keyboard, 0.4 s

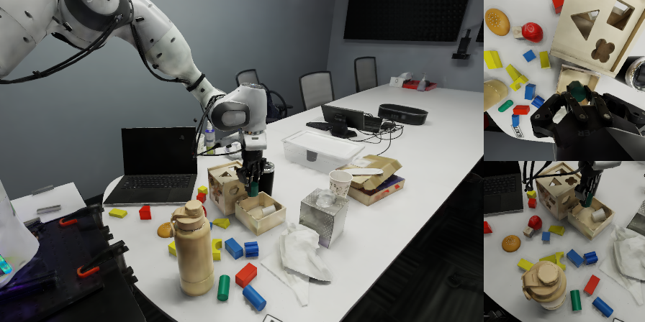R 29 497 802, 0 100 -1, 64 1 77, 38. Camera 630, 0 44 90, 100 1 0

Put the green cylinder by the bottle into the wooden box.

> f1 x37
